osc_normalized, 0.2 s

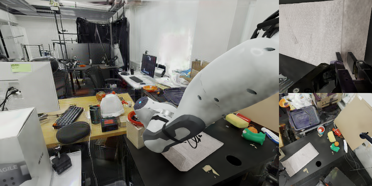R 584 108 109, -7 -53 -85, 10 84 -53, 14. Camera 245 601 618, 72 -61 -35, -64 -77 1

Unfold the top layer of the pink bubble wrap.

[-0.001, -0.001, -0.036, 0.002, -0.006, -0.002, 1.00]
